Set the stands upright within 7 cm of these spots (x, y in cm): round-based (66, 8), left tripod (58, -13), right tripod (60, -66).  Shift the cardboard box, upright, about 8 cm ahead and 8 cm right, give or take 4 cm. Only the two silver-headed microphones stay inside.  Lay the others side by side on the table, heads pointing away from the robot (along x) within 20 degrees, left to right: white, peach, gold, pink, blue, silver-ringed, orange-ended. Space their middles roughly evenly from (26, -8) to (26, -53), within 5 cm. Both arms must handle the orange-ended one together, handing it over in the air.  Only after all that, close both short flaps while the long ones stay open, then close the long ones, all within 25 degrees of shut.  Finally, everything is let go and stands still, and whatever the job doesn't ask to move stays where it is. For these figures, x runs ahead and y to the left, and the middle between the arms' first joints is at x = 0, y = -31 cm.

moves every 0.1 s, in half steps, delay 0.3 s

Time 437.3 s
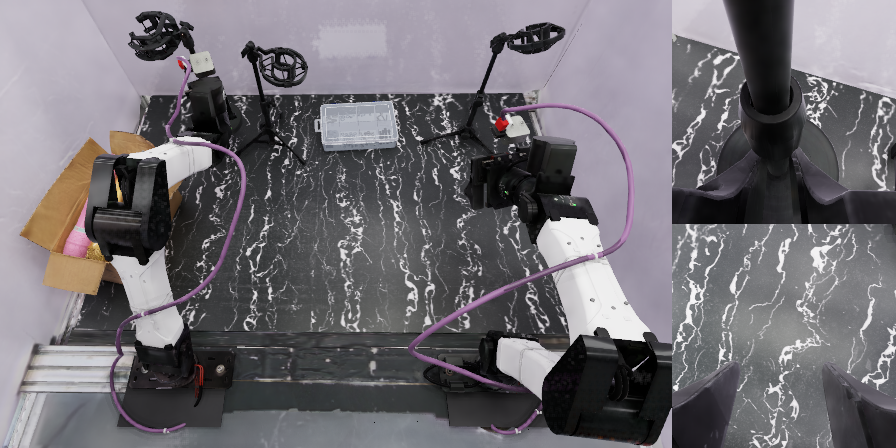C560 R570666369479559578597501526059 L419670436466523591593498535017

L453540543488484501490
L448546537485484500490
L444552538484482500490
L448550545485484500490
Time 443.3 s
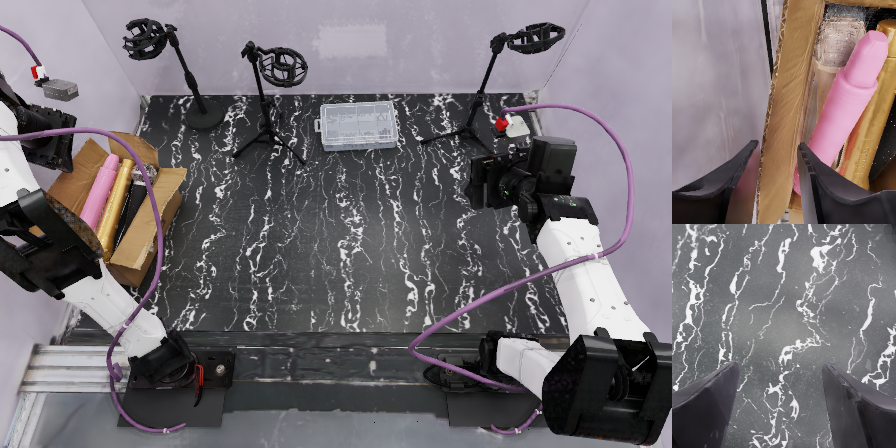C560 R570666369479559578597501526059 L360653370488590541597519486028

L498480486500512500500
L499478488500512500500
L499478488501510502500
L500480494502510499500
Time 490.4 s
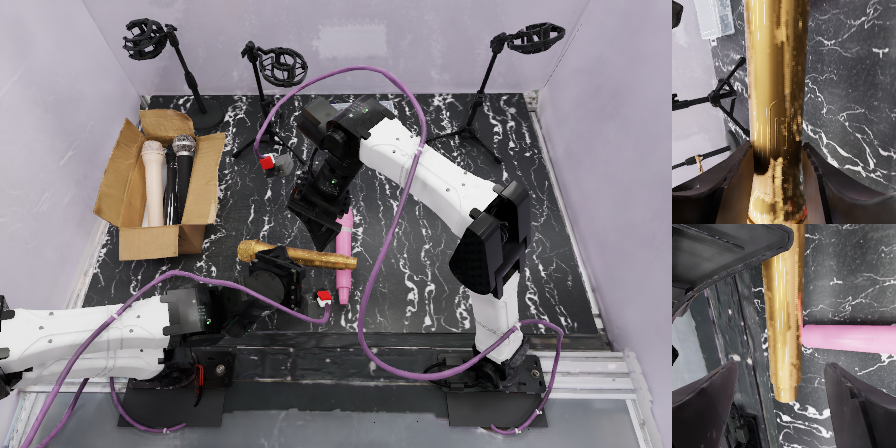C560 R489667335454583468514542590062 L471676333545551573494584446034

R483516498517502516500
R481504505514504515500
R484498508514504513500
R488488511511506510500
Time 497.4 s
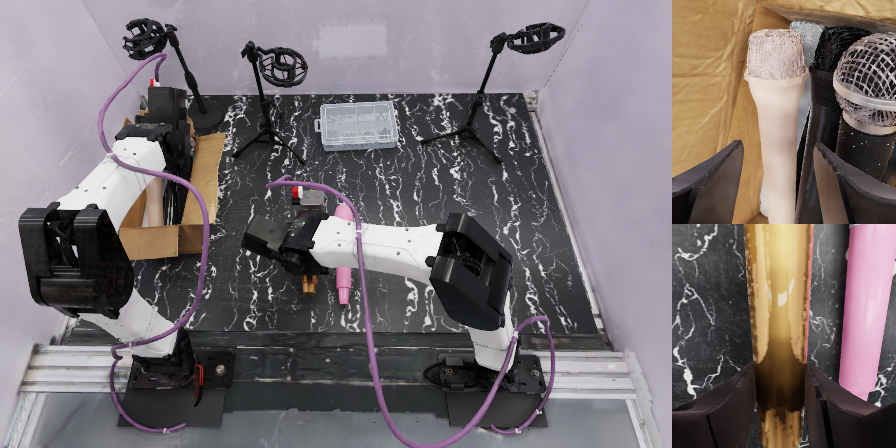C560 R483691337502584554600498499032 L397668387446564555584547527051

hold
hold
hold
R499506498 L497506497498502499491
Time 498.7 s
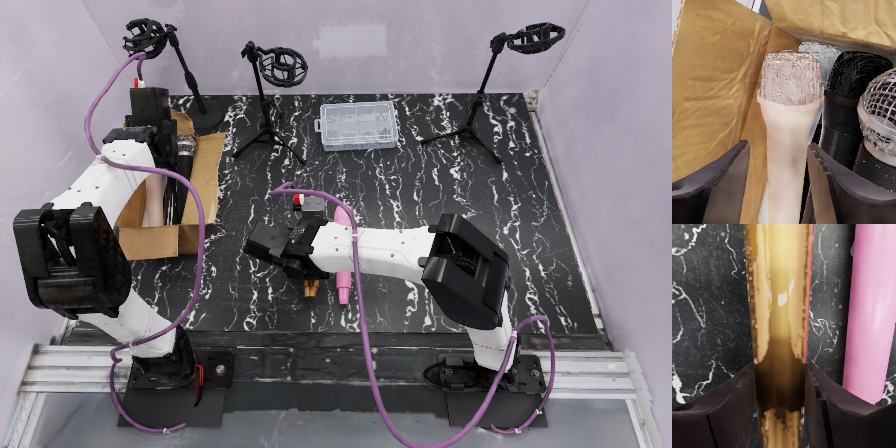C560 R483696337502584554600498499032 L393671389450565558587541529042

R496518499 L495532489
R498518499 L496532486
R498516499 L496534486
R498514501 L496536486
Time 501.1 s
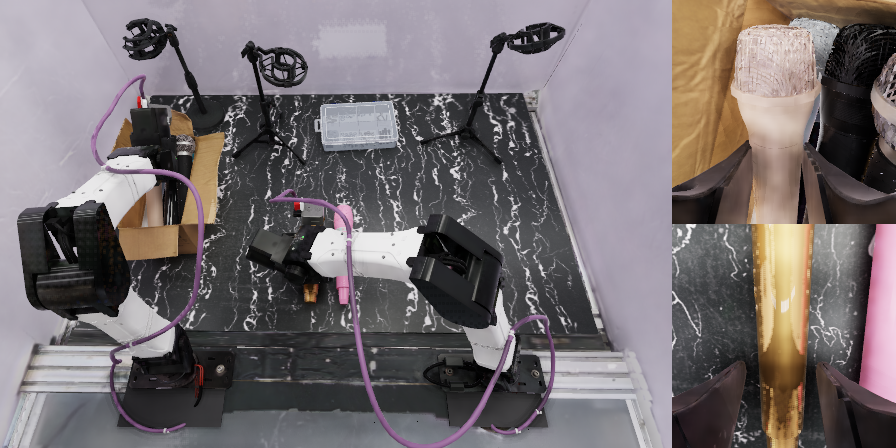C560 R483701337501584554600499499051 L391680387452566558588540527034

R516384504503492503511 L524432504514504505490
R539380506504486501511 L536412509512504505490
R562388517509476502508 L540398512509502504490
R575400526514468505500 L542386518509500502490
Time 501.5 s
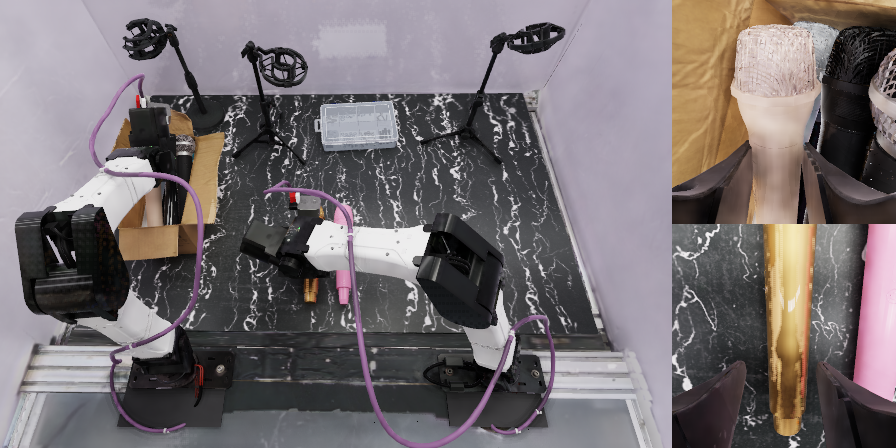C560 R481693337501584554600499500053 L392677387452564561588540527034

R578428531513470503500 L532394512507496502490
R574442536516466504500 L525406502502494501490
R560446538519462508500 L524418496499494502490
R552450534517460508500 L521428494496494501490
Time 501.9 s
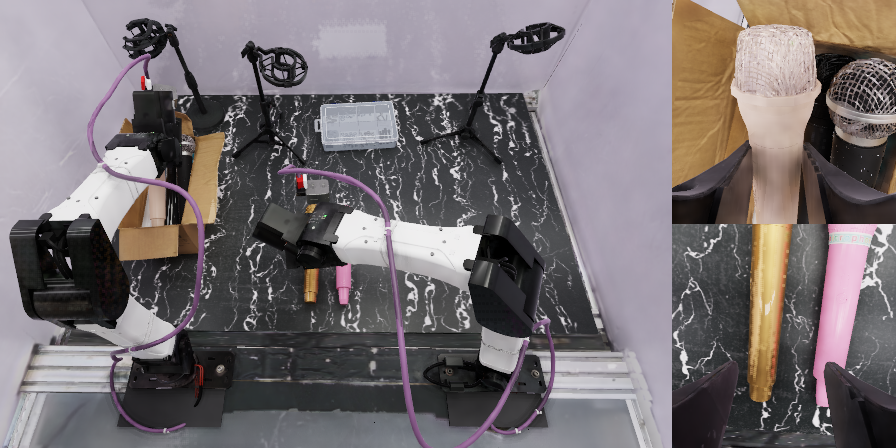C560 R492680339495582557599499511062 L399664391454560565588540525034

R546444533518464512500 L515446496496494501490
R530444534518466514500 L509470496494494502490
R524454527515470510500 L505492495492494502490
R518462522513474509500 L505496497494494502490
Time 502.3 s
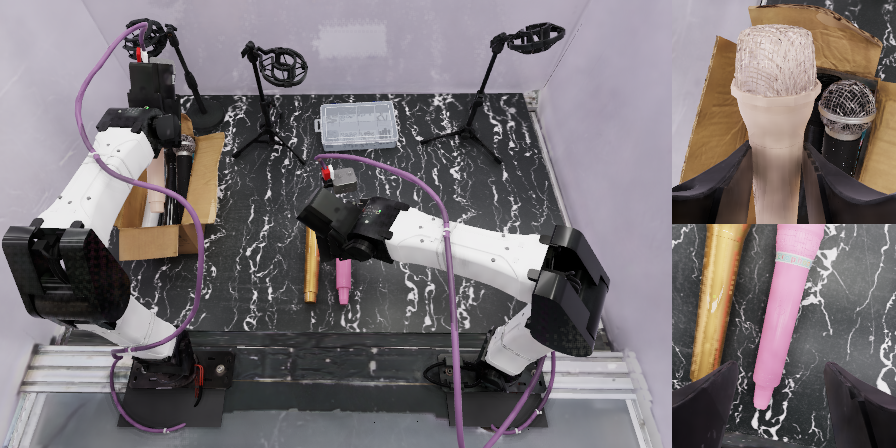C560 R503676343486579560597498526062 L403651391454558567588539527034

R511466520511478510500 L504490501
R508468516511482510500 L503484505
R508468514511484510500 L502484506
R506468515511486510500 L502488506
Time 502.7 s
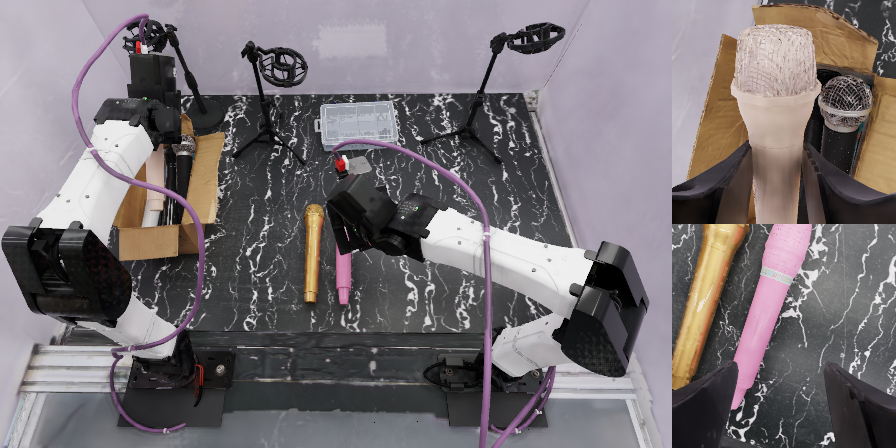C560 R508673346477576561593499536062 L403651390453561564588540526034

R508468514509488510500 L502492506
R508468514509488510500 L502492506
R504470514509490510500 L502492506
R499472511508492508500 L502492506
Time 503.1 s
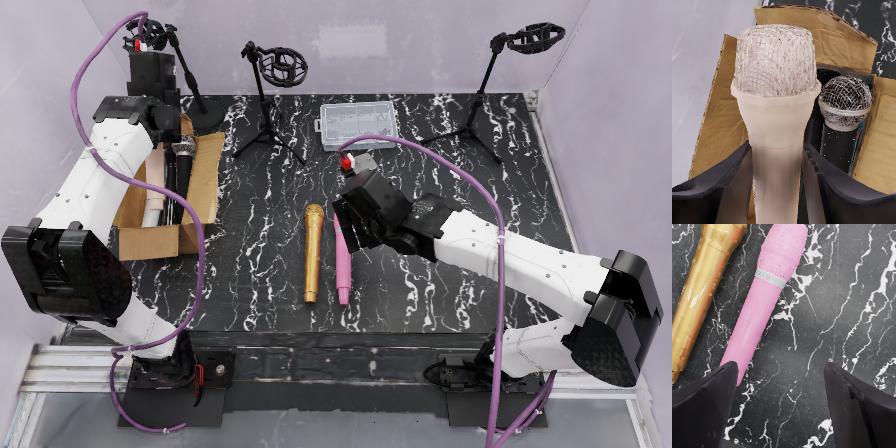C560 R510671347473575561591499542062 L403650390453560564588540527034

R494476508506494509500 L501496502
R494478508506496509500
R494476508506498509500
R494478510506498509500
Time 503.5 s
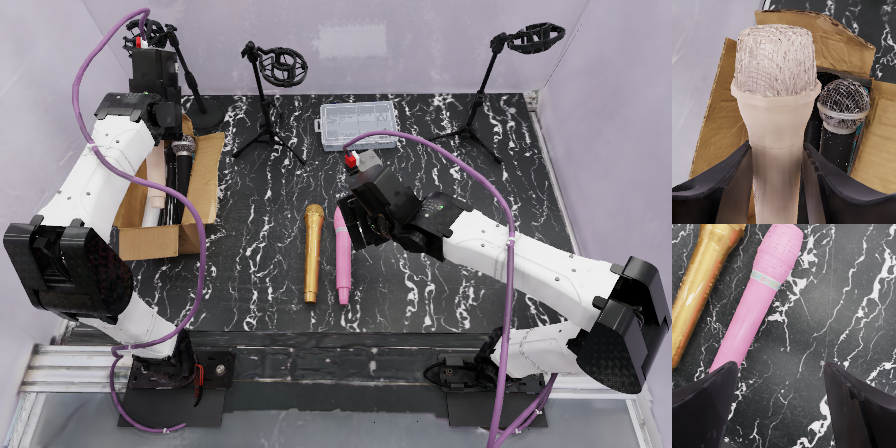C560 R512671348471574560589498545062 L404649391452560564587540528034

R496478507506500509500
R495482505504500507500
R497490503
hold
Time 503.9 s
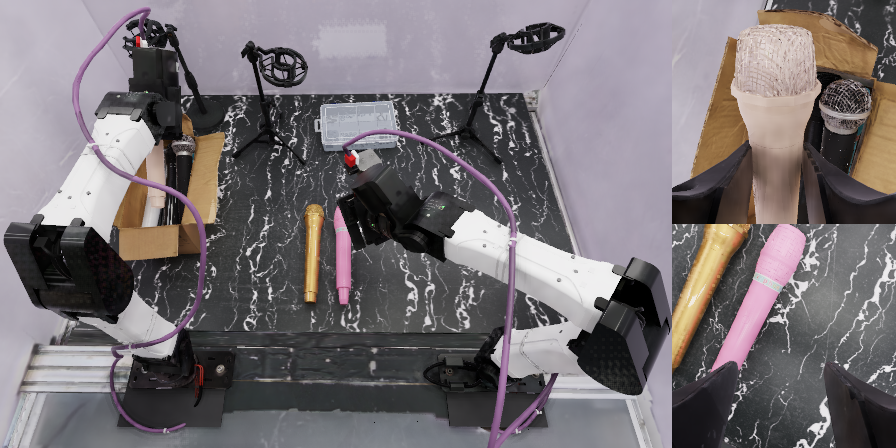C560 R511669348469573561589500546062 L403649391451560564587541528034

hold
hold
hold
L515502494497502497490
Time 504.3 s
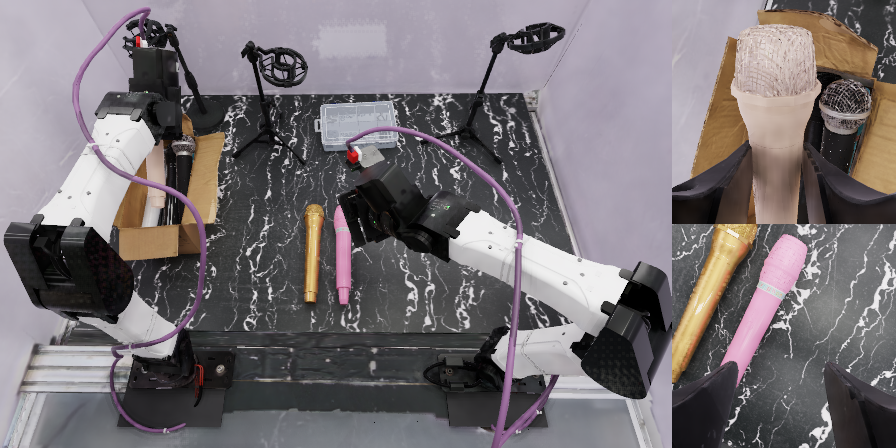C560 R511668348467571562589501546062 L403649391451560564587541528034

L527506487495504495490
L553512474491508488490
L571518463490508484490
L579520454487508481490
L584518449488510478490
L582516443488508476490
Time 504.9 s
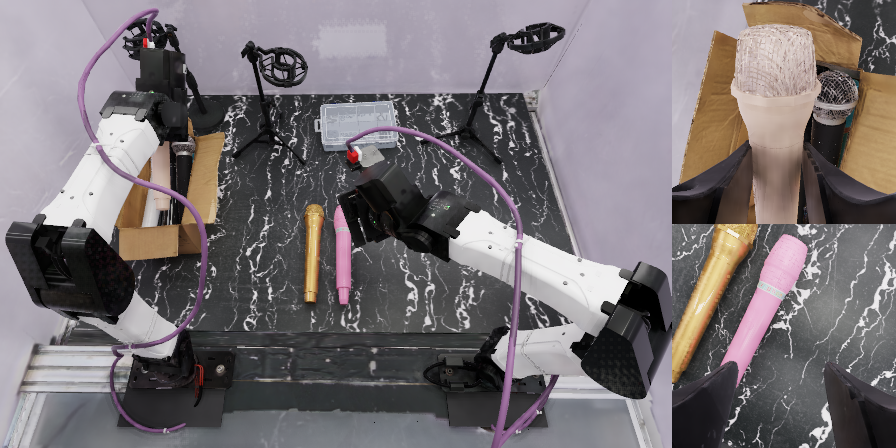C560 R511668348467571562589501546062 L409650389455563563589539525034

L584512441489508474490
L563506448490506478490
L561508449490506478490
L562514446490504478490
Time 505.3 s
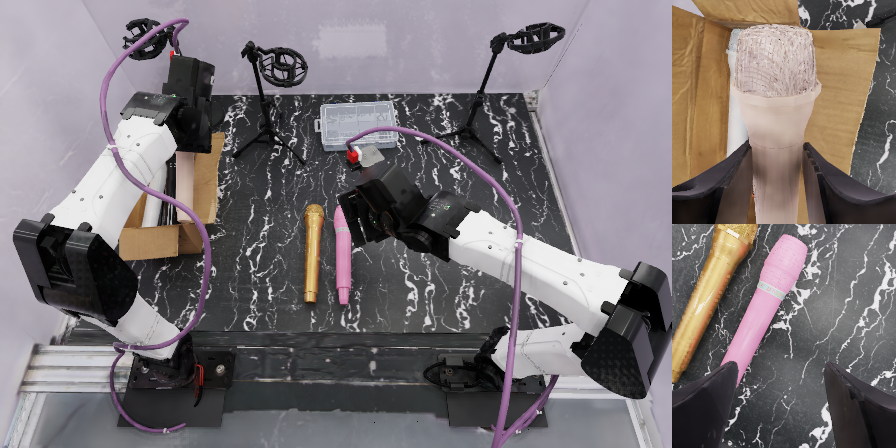C560 R511668348467571562589501546062 L422654383463571560593534517034

L576520443490506476490
L560514451492506479490
L555526450491506480490
L550542447487504483490
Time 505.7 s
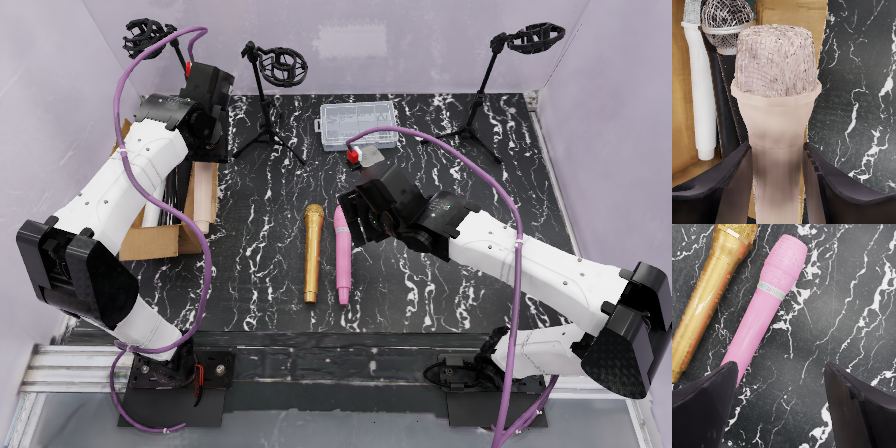C560 R511668348467571562589501546062 L433657378471576558596527513034

L561558441483506482490
L569570440483508482490
L566574443484506479490
L559576449486504479490
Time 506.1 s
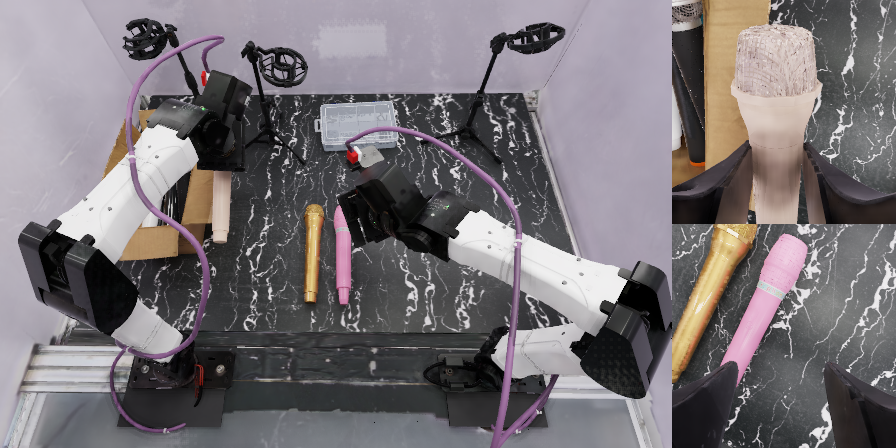C560 R511668348467572562589501546062 L442660374479580556598520509034

L545552465493502481490
L546550471497504480490
L549554473497504480490
L555570467495506481490
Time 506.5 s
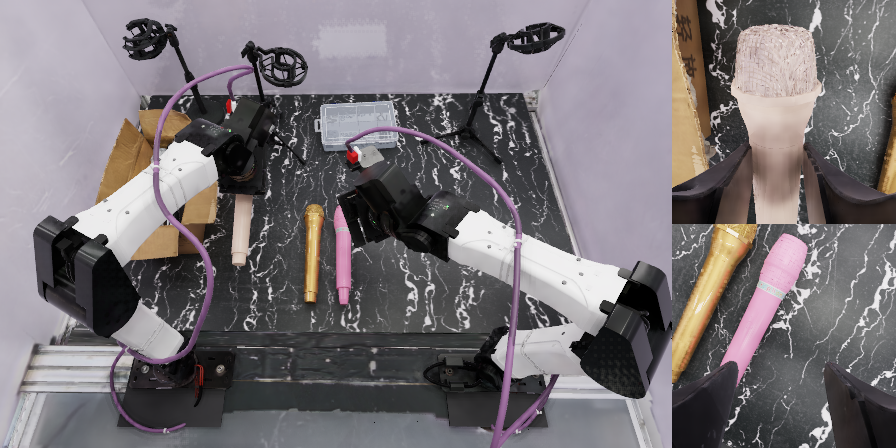C560 R511668348467572562589501546062 L450671366485586549599515504034

L546556471495504483490
L543560476495504483490
L540570479496502485490
L538576478494502485490
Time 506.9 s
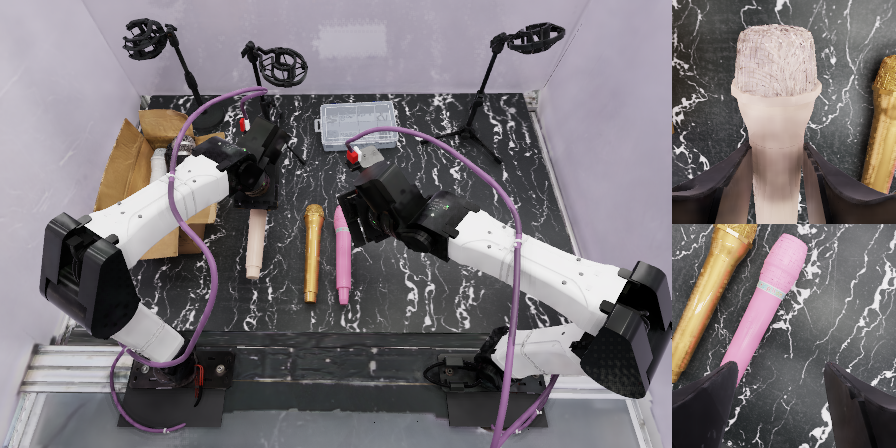C560 R511668348467572562589501546062 L457679362491588548600509501034

L533590477493504489490
L527594485493502489490
L516588490496502491490
L510574491498500492490
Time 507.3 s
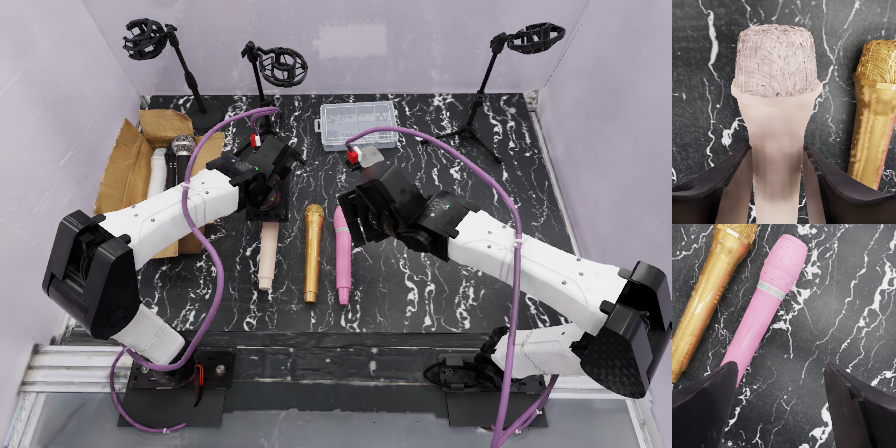C560 R511668349467571562589501546062 L462688360496588547600505500034

L509552494500500494490
L507538496500500494490
L506530492
L501526489
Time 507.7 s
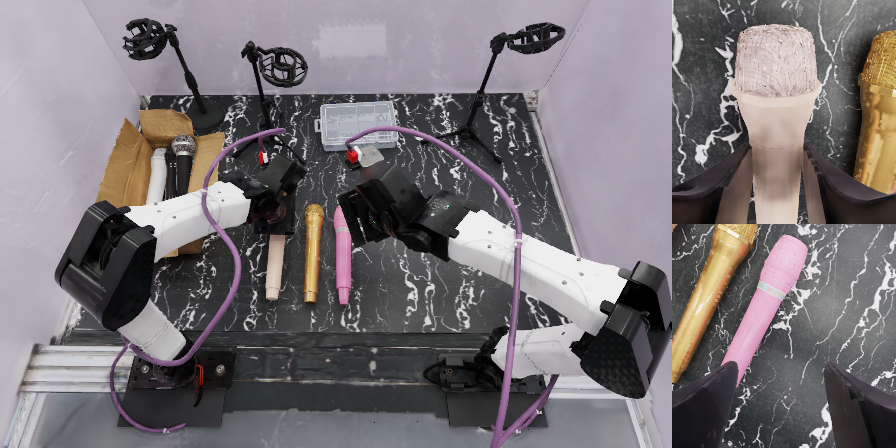C560 R511668349467571562589501546062 L463698359497589546600503500034

L498524484495502497518
L495522483494502500518
L495522483494502500517
L495522481494502500500
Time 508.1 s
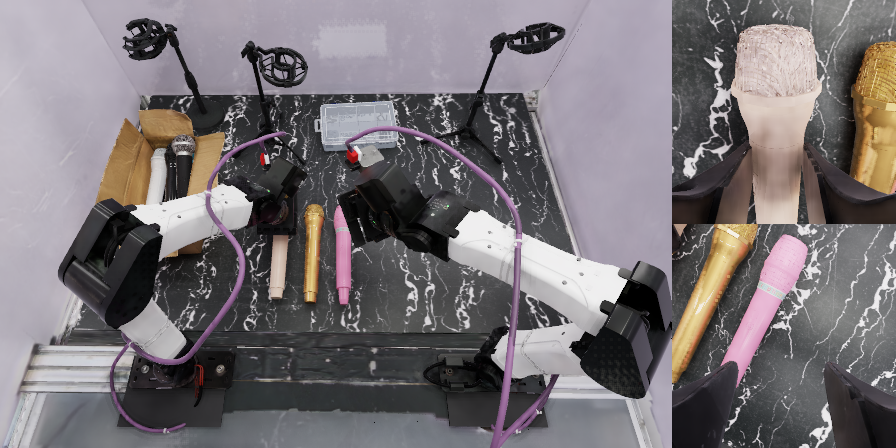C560 R511668349467571562589501546062 L464699361499588548600501500034

L495520483494502500500
L497512488
L501504496
hold
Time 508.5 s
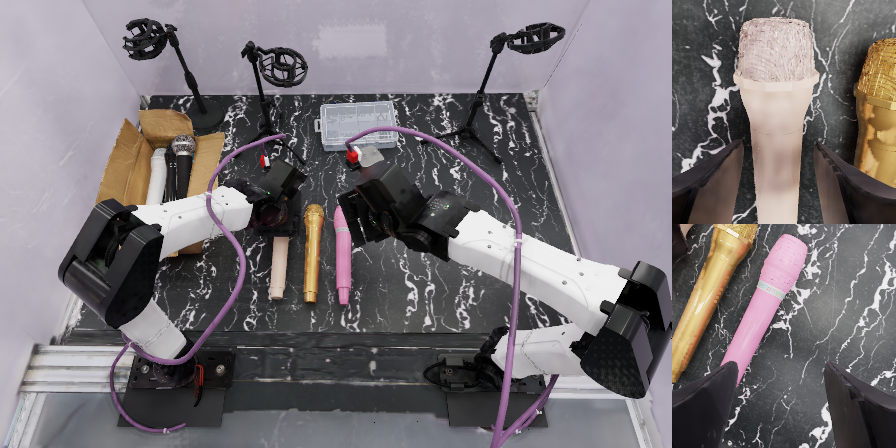C560 R511668349467572562589501546062 L464701359499589546600502500051

L500498500
L498482499
L498464499
L494422502
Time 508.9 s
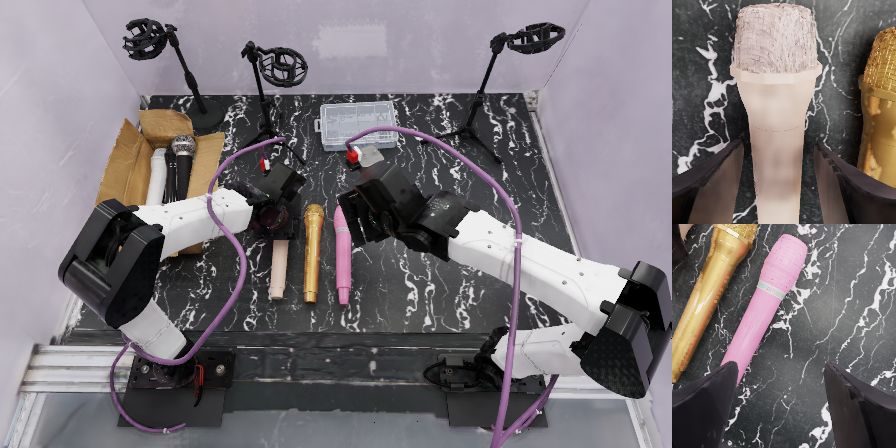C560 R511668349467572562589501546062 L464702359500589545600501499051

L492382508
L480350528502500493495
L464344534502500491495
L429364544494502493500
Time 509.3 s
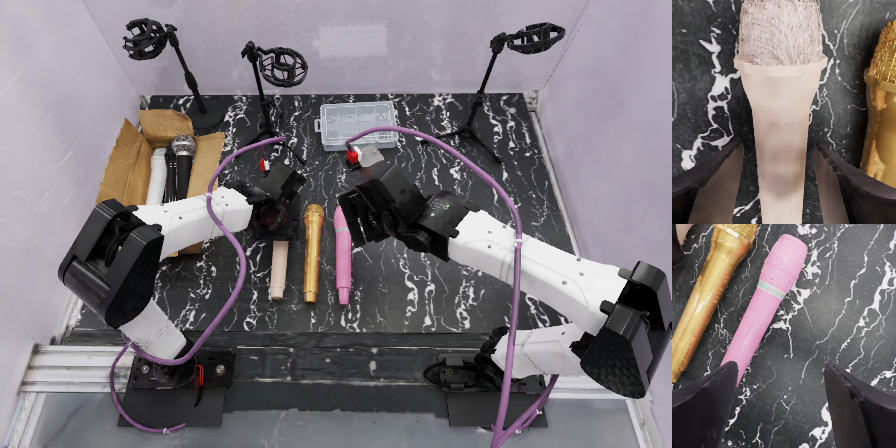C560 R511668349467572562589501546062 L464698358499590544600502499051

L413380546490504494500
L405396548487508491500
L403410548487512489500
L408442535484514488500
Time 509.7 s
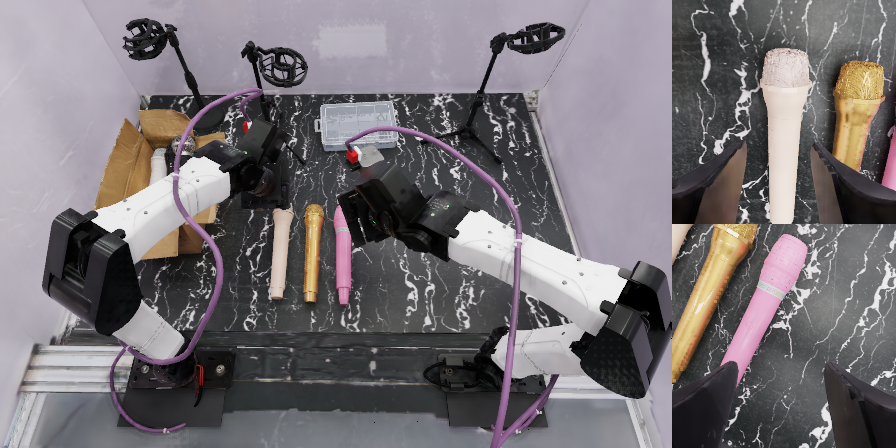C560 R511668349467572562589501546062 L458676369504588547600494503047

L417462522484516488500
L428472511486516487500
L431476512488516485500
L427478515492514484500
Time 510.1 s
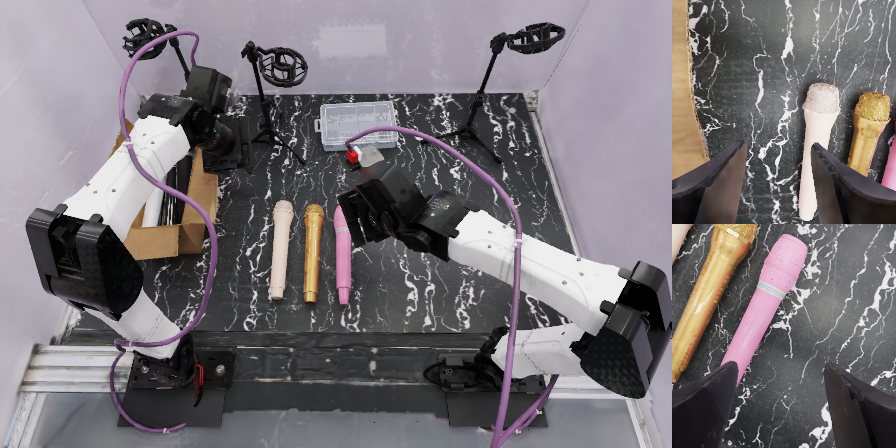C560 R511668349467572562589501546062 L442665379509589545599488505047

L421484515491514482500
L448486505494514485500
L450488505496514485500
L449488503495514483500
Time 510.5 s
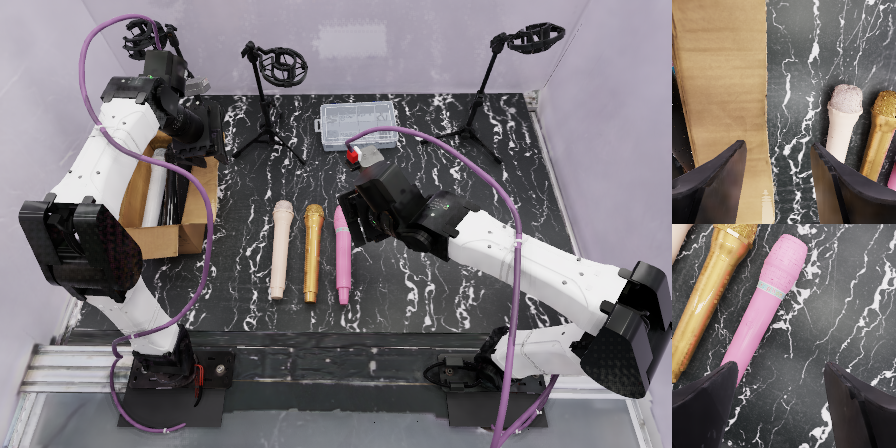C560 R511668349467572562589501546062 L429663383516590541598481504047

L432488510497512480500
L438490508498510484500
L439494504496510485500
L447494504495512483500
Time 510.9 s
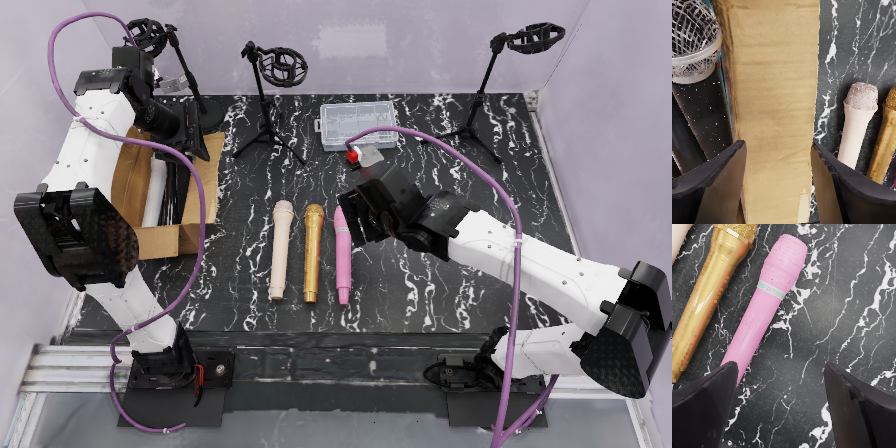C560 R511668349467572562589501546062 L419664385523590538597474503047

L442492509497512482500
L451494503498510484500
L459498494496510485500
L475496492498510486500
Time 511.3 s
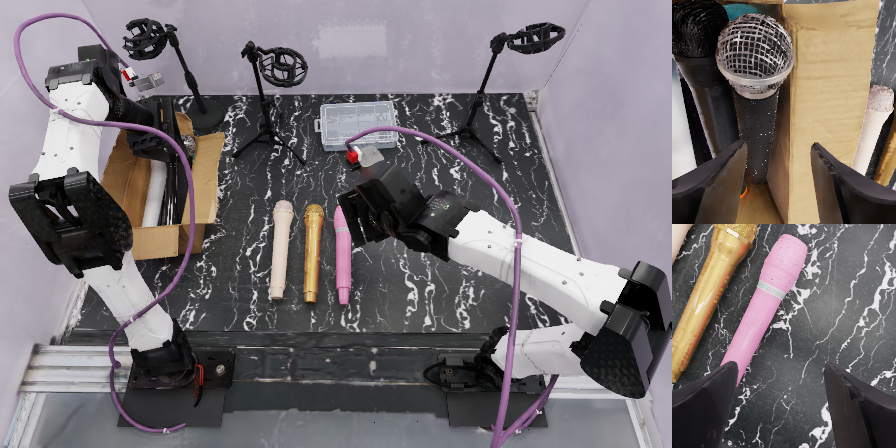C560 R511668349467572562589501546062 L408665389528589537595469503047

L478492495501510487500
L480496495499508488500
L480494495499506490500
L486492495499506490500
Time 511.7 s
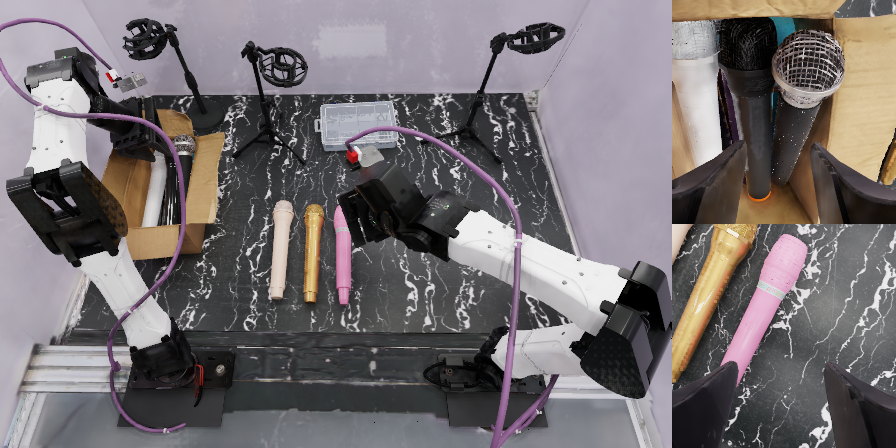C560 R511668349467572562589501546062 L400667389532588535594465502047

L494490493500506492500
L496488493502506491500
L494490493502506491500
L490492494502504491500
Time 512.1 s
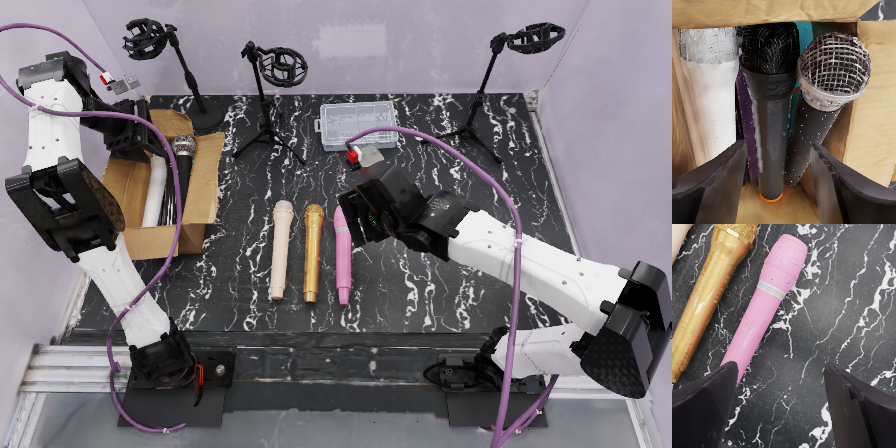C560 R511668349467572562589501546062 L397669390534588534593463502047

L488494495500504492500
L495492495500504494500
L500488494500504494500
L504486493500504494500
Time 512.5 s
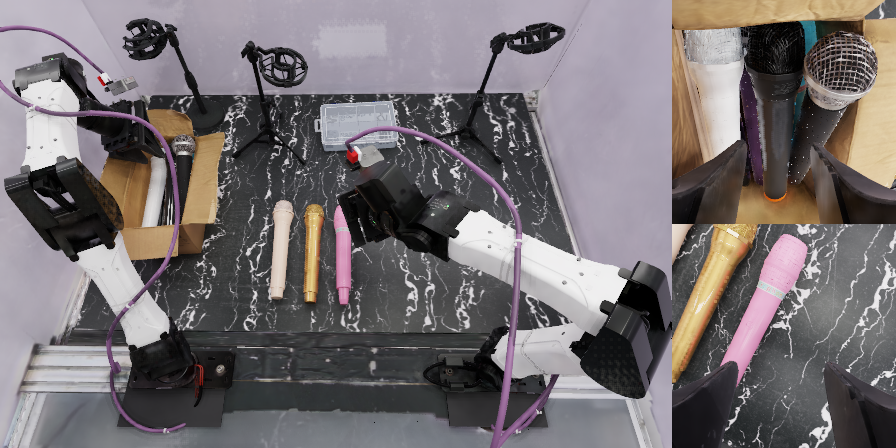C560 R511668349467572562589501546062 L395670390536587534592462501047

L504484493502504493500
L505484495502504493500
L505486495503502495500
L503490495
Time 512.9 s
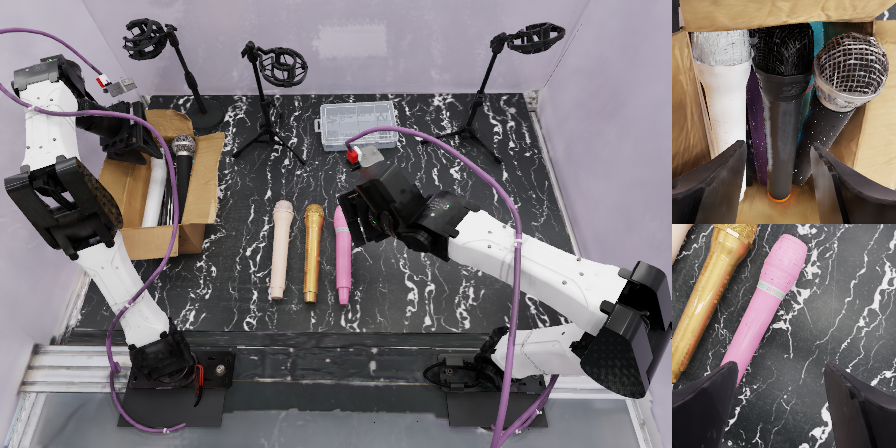C560 R511668349467572562589501546062 L395670390536587533592461501047

L503496497
L501498498
hold
hold
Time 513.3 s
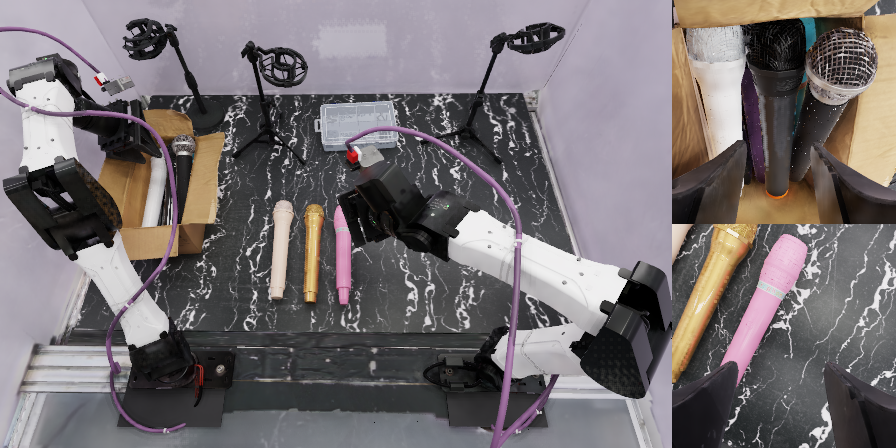C560 R511668349467572562589501546062 L395669389538586534591459500047

hold
L502506499500500500491
L504512499500500500491
L512534499501500502493
L518550499
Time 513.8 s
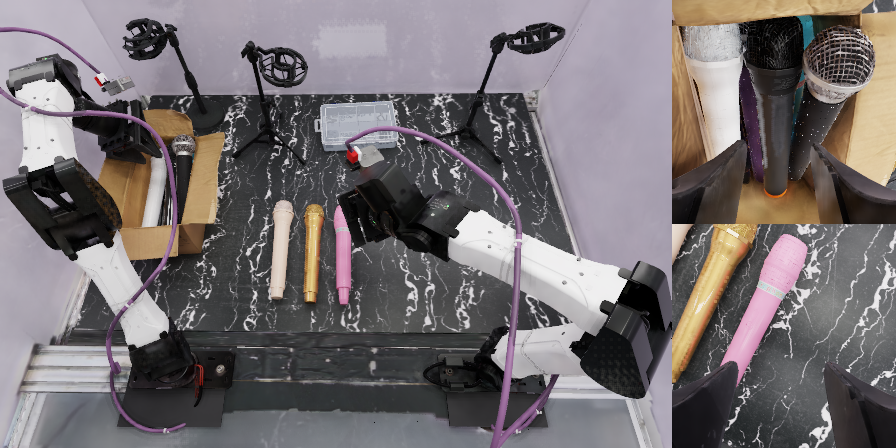C560 R511668349467572562589501546062 L395669389539586534591459500045

L516538504507500502500
L512522513512498505500
L513512519514498507500
L517510518514498507500
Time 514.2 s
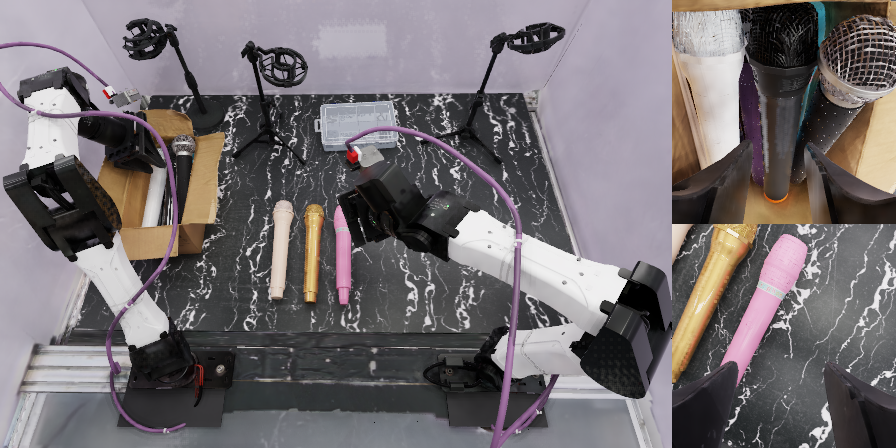C560 R511668349467572562589501546062 L397677386541587528590456502038

L517514516512498505500
L514512515510498506500
L510510516510498506500
L510508514508498506500
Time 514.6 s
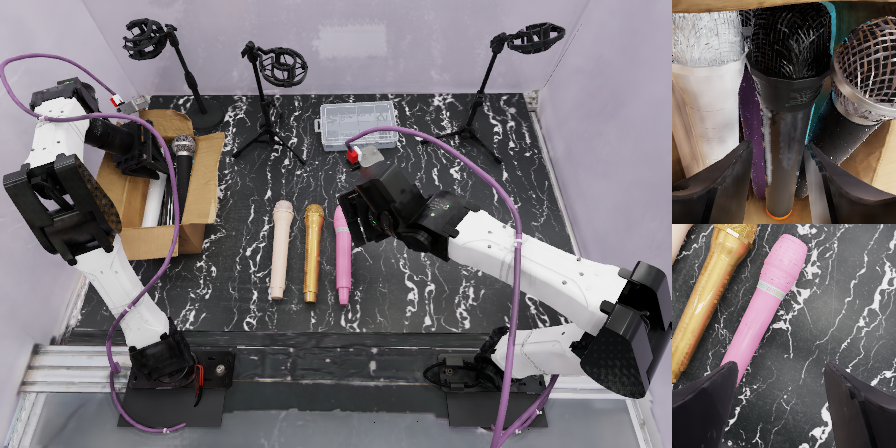C560 R511668349467572562589501546062 L398681387540586531590457501038

L509510512507498504500
L507510511505498505500
L504510509505498505500
L506514509505498505500
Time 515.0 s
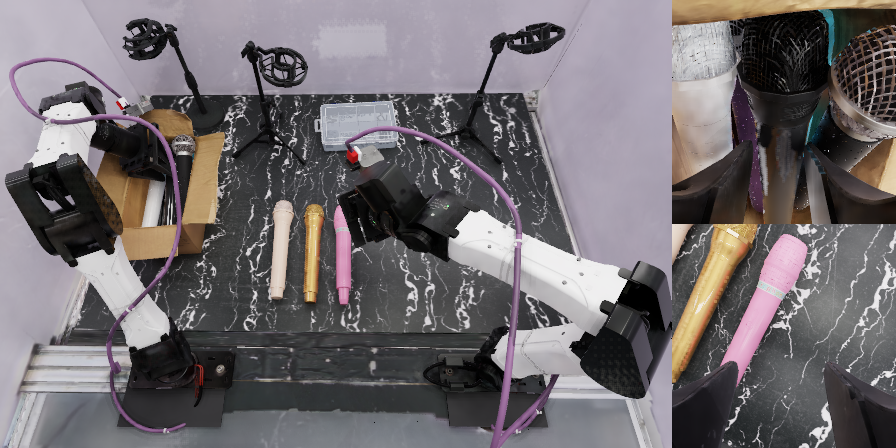C560 R511668349467572562589501546062 L400683387540586532590457500038

L506514509503498505500
L506512509
L506512507
L506512507
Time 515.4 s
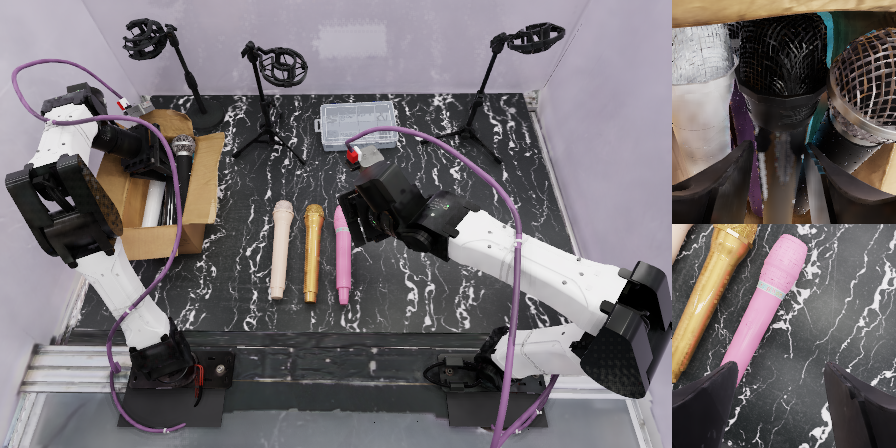C560 R511668349467572562589501546062 L400683387540585534591458500037

L506512507
L506512507
L506512507
L504512507
L504512507
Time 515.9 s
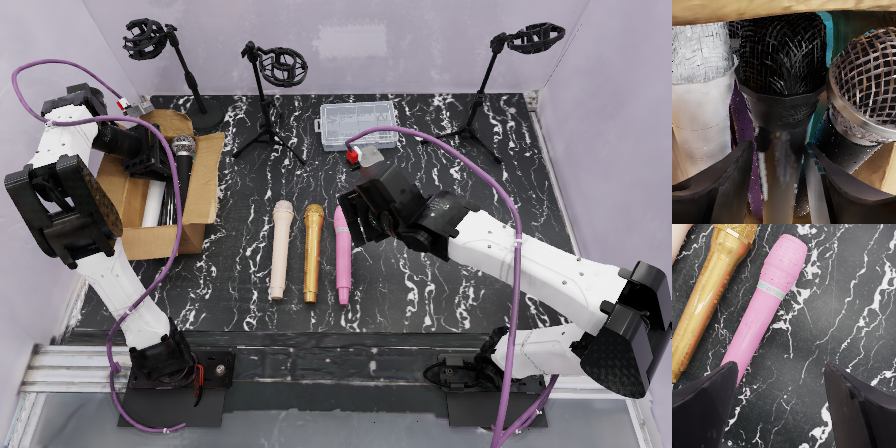C560 R511668349467572562589501546062 L400683387540585534591458500037

R499498498499502504500 L506512507501500504463
R497496497496504509500 L506512507501500504463
R491488490492508523500 L502514508502500506468
R488482485486512535500 L502514508501500504468
